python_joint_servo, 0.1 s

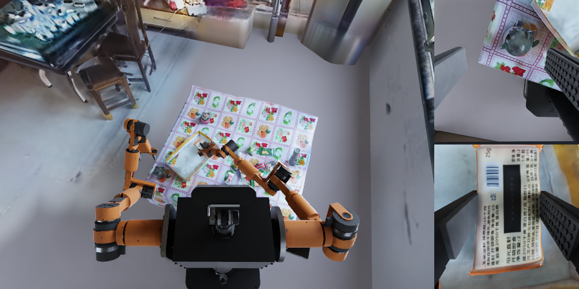R joints 149 -108 -144 -29 31 43 0, 618 123 33, 54 37 -76, 66 -75 11, 53. L joints -120 -87 103 -109 -13 138 -21, 453 408 209, -2 1 -100, 1 -100 -1, 72. Camera -143 2 1418, 49 2 -87, 1 -100 -2
right.servo_j([2.609, -1.892, -2.515, -0.503, 0.545, 0.752, 0.003])
right.gripper.move(0.053)
left.servo_j([-2.088, -1.518, 1.801, -1.905, -0.234, 2.408, -0.359])
left.gripper.move(0.072)

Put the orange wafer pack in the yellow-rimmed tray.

right.servo_j([2.608, -1.896, -2.516, -0.498, 0.536, 0.750, 0.016])
right.gripper.move(0.068)
